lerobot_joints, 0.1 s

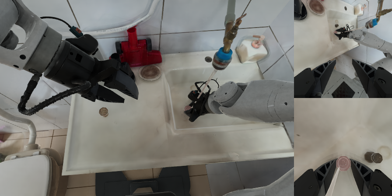R joints -130 49 87 -116 96 5 11, 376 -240 -76, 27 33 -91, 78 -63 0, 34. L joints 113 44 -144 -108 130 51 56, 275 6 300, -12 -65 -75, -13 -74 66, 56. Camera 109 -27 629, 44 -3 -90, -7 -100 0
{"right_j1.pos": -130.4, "right_j2.pos": 49.0, "right_j3.pos": 87.3, "right_j4.pos": -115.8, "right_j5.pos": 96.1, "right_j6.pos": 5.5, "right_j7.pos": 10.7, "right_grip.pos": 38, "left_j1.pos": 113.1, "left_j2.pos": 43.7, "left_j3.pos": -143.9, "left_j4.pos": -108.5, "left_j5.pos": 129.9, "left_j6.pos": 50.5, "left_j7.pos": 55.7, "left_grip.pos": 62}

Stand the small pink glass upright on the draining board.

{"right_j1.pos": -125.6, "right_j2.pos": 49.4, "right_j3.pos": 86.1, "right_j4.pos": -118.1, "right_j5.pos": 97.2, "right_j6.pos": 7.2, "right_j7.pos": 11.9, "right_grip.pos": 30, "left_j1.pos": 113.1, "left_j2.pos": 43.7, "left_j3.pos": -143.9, "left_j4.pos": -108.5, "left_j5.pos": 129.9, "left_j6.pos": 50.5, "left_j7.pos": 55.7, "left_grip.pos": 62}
